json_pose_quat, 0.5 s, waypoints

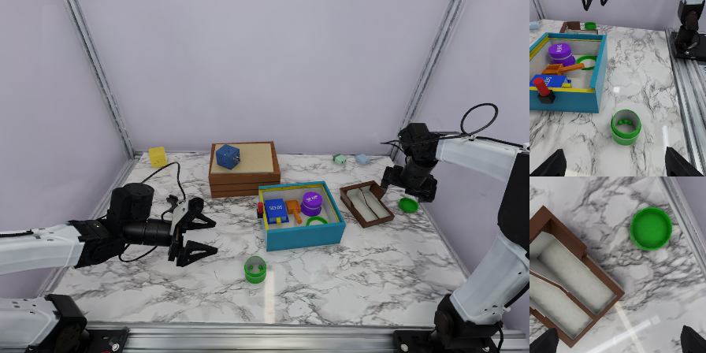R 375 -425 127, 32 -19 -93, -47 -88 1, 89. L 186 120 161, 17 -92 -35, -98 -19 3, 77. Camera -180 1 658, 76 -1 -64, 0 -100 1
{"right": {"position": [0.375, -0.425, 0.127], "rotation": [0.052, 0.953, -0.239, 0.180], "gripper": 0.089}, "left": {"position": [0.186, 0.120, 0.161], "rotation": [0.371, 0.639, -0.516, 0.432], "gripper": 0.077}}

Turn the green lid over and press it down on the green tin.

{"right": {"position": [0.417, -0.505, 0.079], "rotation": [0.033, 0.966, -0.221, 0.133]}, "left": {"position": [0.185, 0.120, 0.161]}}
